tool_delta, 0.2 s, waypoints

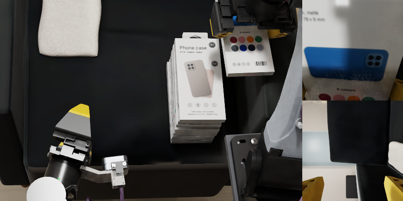R -17 1007 378, 28 1 96, 1 100 -2, 67. L 271 997 556, -9 100 -5, 99 9 9, 85. Camera 1229, 9 92 38, 100 -10 0

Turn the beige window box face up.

R500500500500500500501 L501471488500504512490
